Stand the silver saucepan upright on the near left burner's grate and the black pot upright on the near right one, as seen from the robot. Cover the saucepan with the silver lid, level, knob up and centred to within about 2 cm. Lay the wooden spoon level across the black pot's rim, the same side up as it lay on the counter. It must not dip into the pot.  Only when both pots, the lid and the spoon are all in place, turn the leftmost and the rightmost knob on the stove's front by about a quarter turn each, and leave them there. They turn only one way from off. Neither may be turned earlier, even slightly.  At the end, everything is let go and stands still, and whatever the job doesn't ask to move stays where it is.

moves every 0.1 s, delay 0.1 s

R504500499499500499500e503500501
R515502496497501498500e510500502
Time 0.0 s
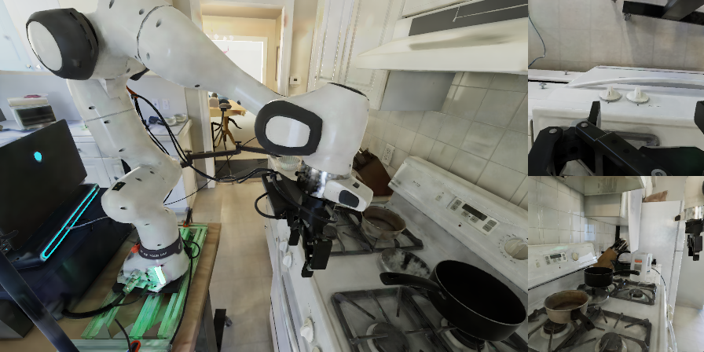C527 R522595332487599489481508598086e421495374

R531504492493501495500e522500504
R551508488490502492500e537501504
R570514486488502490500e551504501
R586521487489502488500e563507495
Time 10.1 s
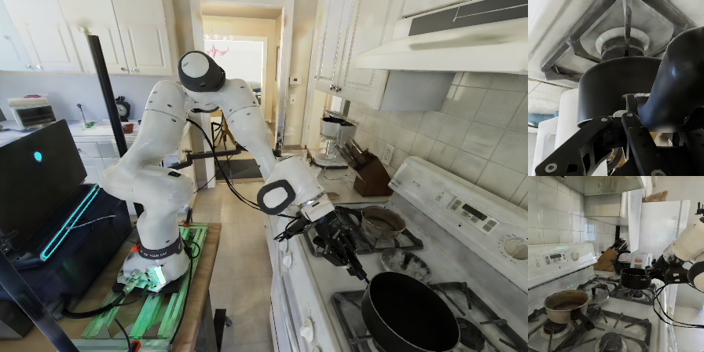C527 R566621348554568451568500574025e455516423

R493507490
R495506489
R495506490
R495507490
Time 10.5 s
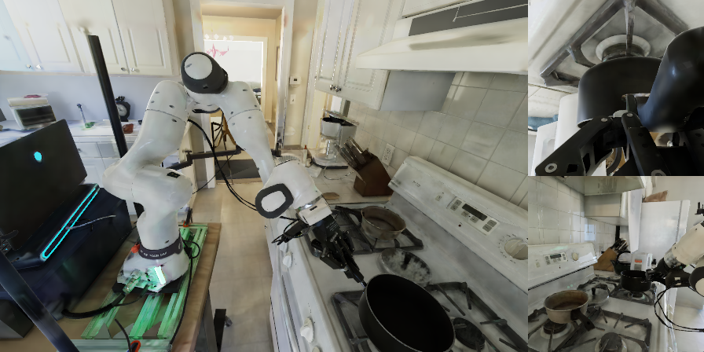C527 R565624348555568451567500574025e457517422

R494506490
R494505491
R493504491
R493504491
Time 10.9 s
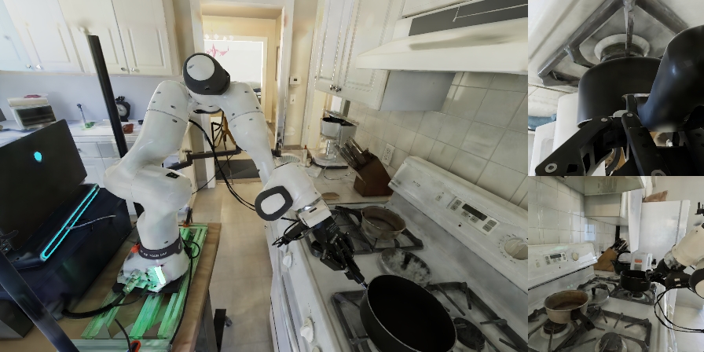C527 R565624348556567451566499575025e458517422

R493504491
R493504491
R493504492
R494504493
R495503496
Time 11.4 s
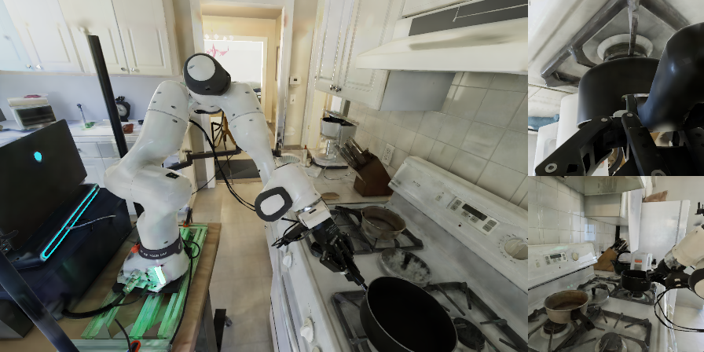C527 R565625346555567450567500574025e459517422

R496502498
R497502500
R499501502
R499501502
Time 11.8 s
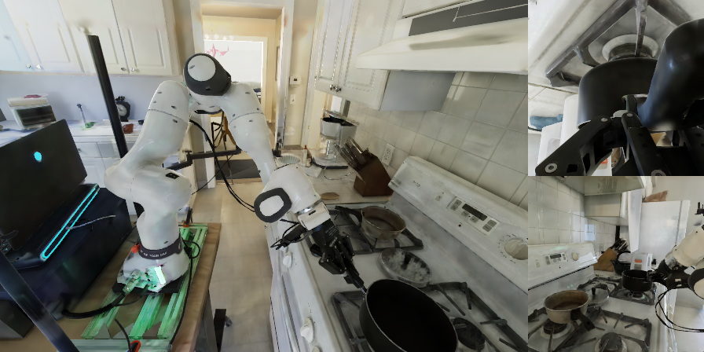C527 R564625345554567450567501574025e459517421

R499501502
R499501502
R499501502
R499501502
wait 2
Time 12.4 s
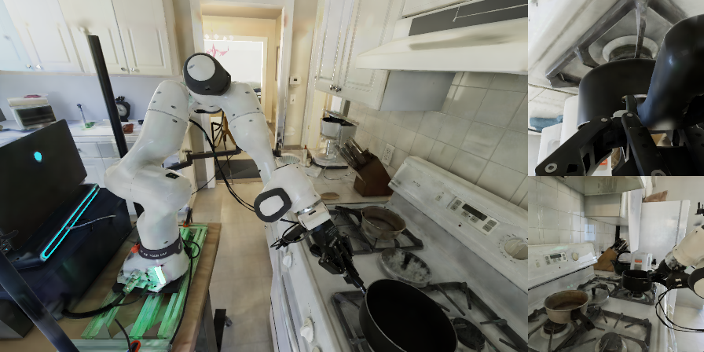C527 R564625345554568450567501574025e459517421

hold
R500500501500500500535
R500500501500500500535
R500500501500500500535
R500500500500500500527
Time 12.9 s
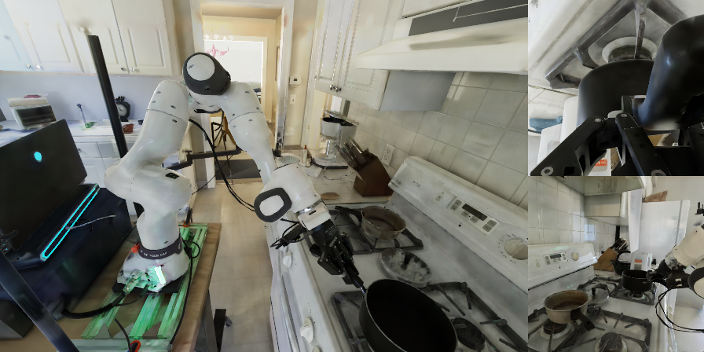C527 R564626346554568451567500574038e459517421

R500500499499500500517
R500500498499500500508
hold
hold
